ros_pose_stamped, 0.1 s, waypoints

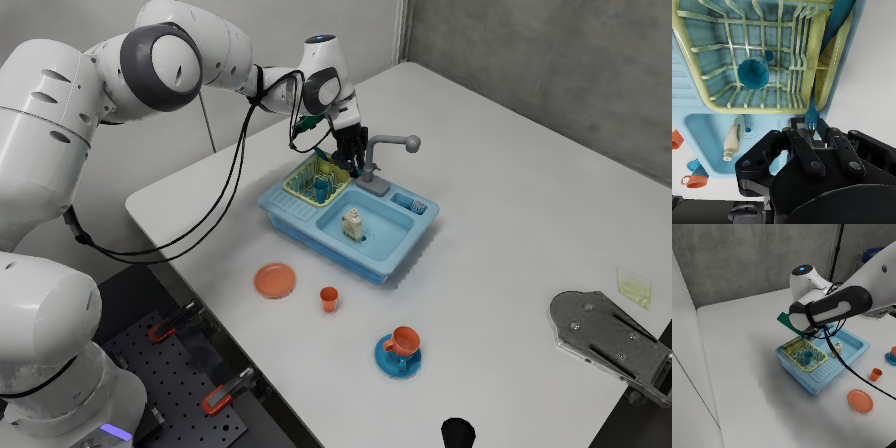R 743 151 132, 12 -25 -96, 97 24 6, 37. Camera 98 -436 878, 47 48 -74, 72 -69 1
pose: {position: {x: 0.7431, y: 0.1506, z: 0.1322}, orientation: {x: 0.612, y: 0.778, z: -0.063, w: 0.126}}
gripper: {position: 0.0366}

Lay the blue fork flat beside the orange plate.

pose: {position: {x: 0.7524, y: 0.1529, z: 0.1246}, orientation: {x: 0.615, y: 0.774, z: -0.056, w: 0.136}}
gripper: {position: 0.0362}
